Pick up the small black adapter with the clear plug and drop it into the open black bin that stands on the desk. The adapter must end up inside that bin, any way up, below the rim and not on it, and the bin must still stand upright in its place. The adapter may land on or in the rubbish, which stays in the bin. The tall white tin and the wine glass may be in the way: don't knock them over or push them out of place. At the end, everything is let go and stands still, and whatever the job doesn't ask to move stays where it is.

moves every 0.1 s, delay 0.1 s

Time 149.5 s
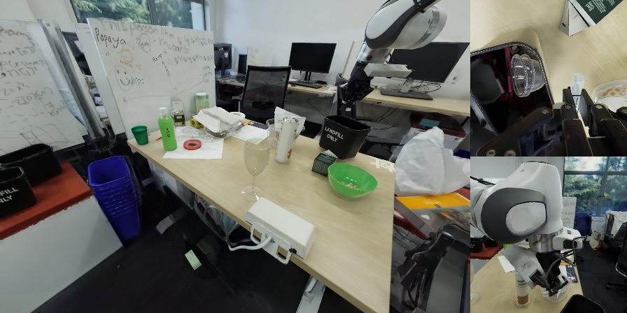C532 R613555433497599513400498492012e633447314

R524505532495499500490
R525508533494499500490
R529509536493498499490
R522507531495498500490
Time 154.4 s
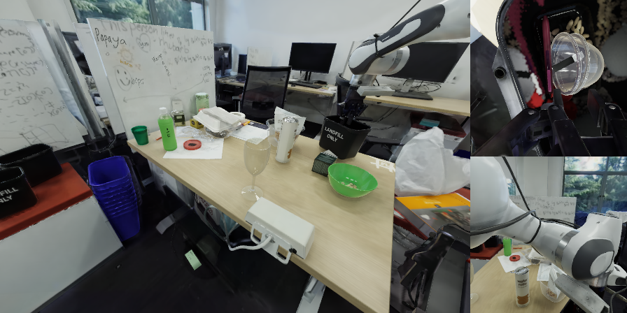C532 R631579453500600500400500491037e636478337

R500439498499500500540
R500433495498500500540
R499434494498500500538
R499448494498500500528
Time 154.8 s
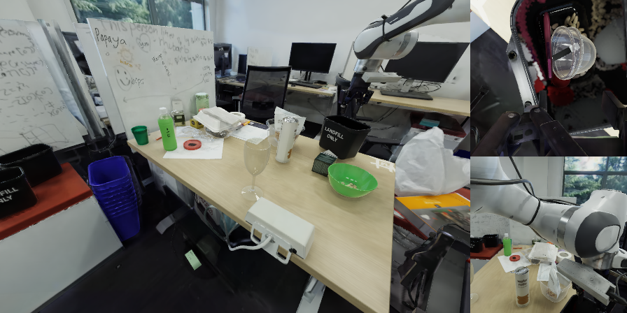C532 R631561454500600501400500491069e636473335

R499461494498499500519
R499478495498499500511
R499489495
R499495495
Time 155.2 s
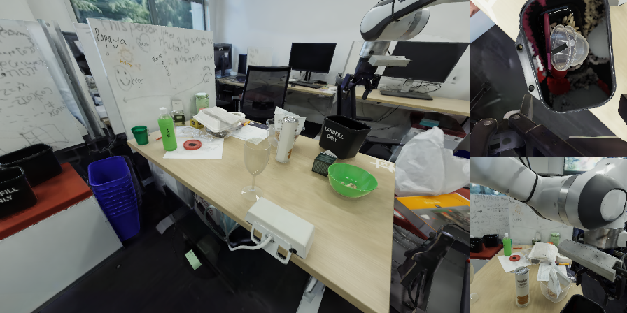C532 R631552454500600502400500490089e636470333

R499497495
R499497496
R499497496
R500497497
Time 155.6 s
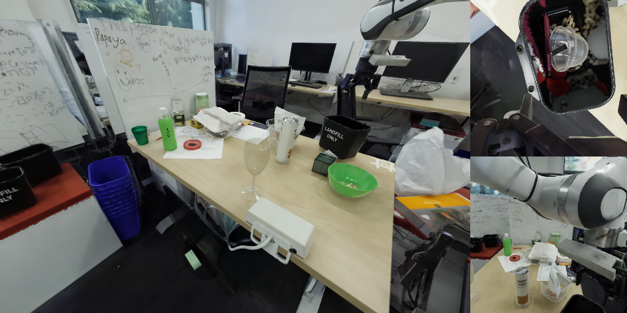C532 R631552453500600501400500490089e636470333

R500497499
R500498500
hold
hold
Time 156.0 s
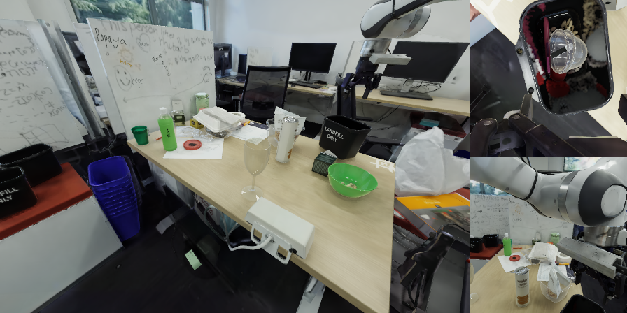C532 R631551453500600500400500490089e636470333

hold
hold
hold
hold
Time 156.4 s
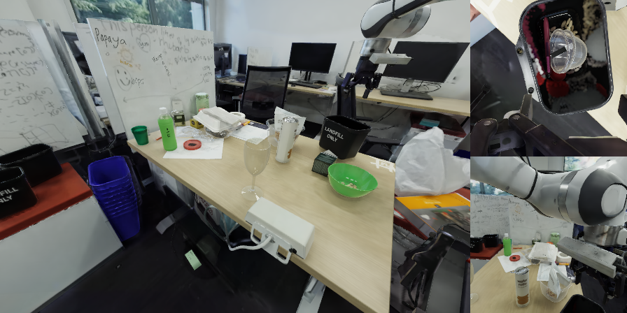C532 R631551453500600500401500490089e636470333

hold
hold
hold
hold
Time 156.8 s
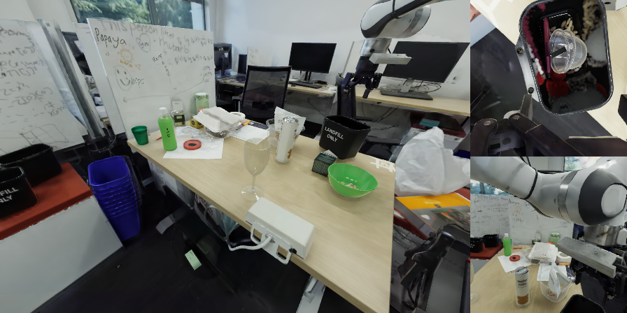C532 R631551453500600500401500490089e636470333

hold
hold
hold
hold
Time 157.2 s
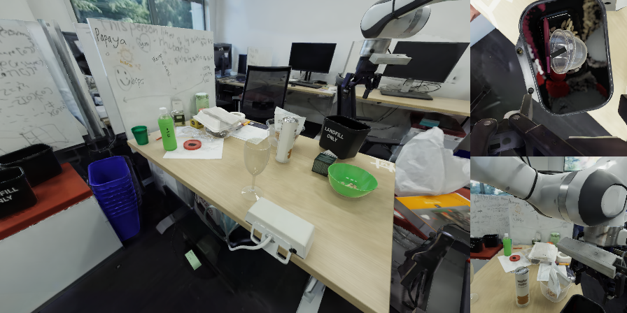C532 R631552453500600500401500490089e636470333

done
